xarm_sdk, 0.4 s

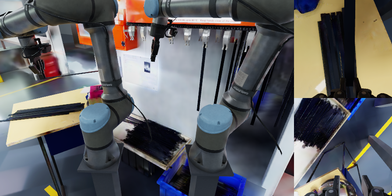R 385 10 326, -1 18 -98, -100 -9 -1, 36. L 345 632 239, 1 -8 -100, -99 -17 1, 14. Camera -552 -14 577, 88 6 -46, 5 -100 -2
right.set_servo_cartesian([384.6, 10.4, 326.3, -179.5, 10.6, -84.9])
right.set_gripper_position(347)
left.set_servo_cartesian([345.5, 632.4, 239.1, 179.6, -4.5, -80.1])
left.set_gripper_position(136)

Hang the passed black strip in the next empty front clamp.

right.set_servo_cartesian([403.8, 35.1, 337.0, -180.1, 16.5, -87.1])
right.set_gripper_position(350)
left.set_servo_cartesian([367.1, 494.3, 246.7, 179.6, -6.3, -83.8])
left.set_gripper_position(0)
